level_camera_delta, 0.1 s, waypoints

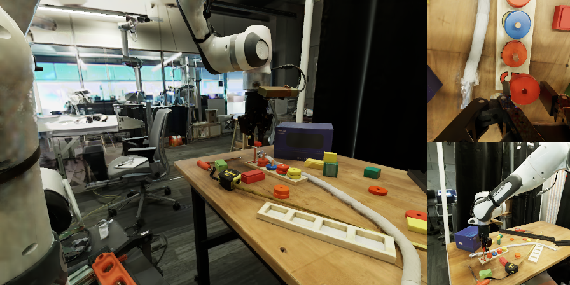R 136 155 690, 1 100 -1, -84 0 -54, 36. Camera 246, -1 22 98, 100 3 0

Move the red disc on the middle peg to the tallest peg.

R495508508500500500464
